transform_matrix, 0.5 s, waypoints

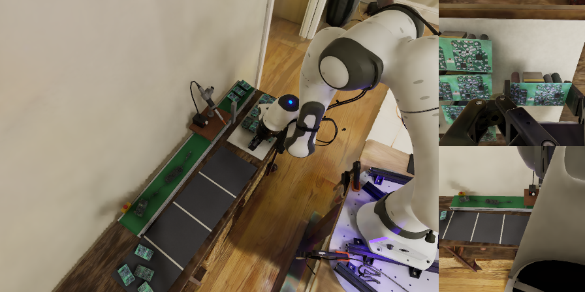R 492 -154 26, 26 -1 -97, 4 100 0, 62. Camera 311 430 993, 27 -43 -86, -85 -53 0
matrix: -0.966 0.036 0.258 0.492 0.034 0.999 -0.014 -0.154 -0.258 -0.005 -0.966 0.026; gripper: 0.062

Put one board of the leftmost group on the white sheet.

matrix: -0.968 0.024 0.249 0.491 0.024 1.000 -0.003 -0.151 -0.249 0.003 -0.968 0.026; gripper: 0.021
